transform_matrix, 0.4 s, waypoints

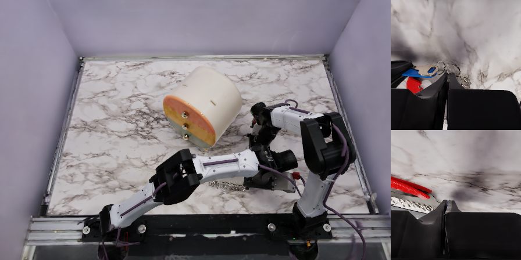R 217 -165 17, -24 27 -93, -16 -96 -24, 3. L 152 -152 25, 7 -17 -98, -98 15 -10, 4. Camera -164 38 965, 49 0 -87, -1 -100 0
right matrix: 0.959 -0.159 -0.237 0.217 -0.091 -0.958 0.273 -0.165 -0.270 -0.241 -0.932 0.017; gripper: 0.003
left matrix: -0.165 -0.984 0.071 0.152 -0.974 0.151 -0.167 -0.152 0.153 -0.097 -0.983 0.025; gripper: 0.004

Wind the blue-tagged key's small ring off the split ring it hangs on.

right matrix: 0.957 -0.161 -0.242 0.216 -0.092 -0.958 0.273 -0.166 -0.276 -0.239 -0.931 0.017; gripper: 0.000
left matrix: -0.168 -0.983 0.074 0.153 -0.972 0.152 -0.179 -0.153 0.165 -0.102 -0.981 0.027; gripper: 0.001
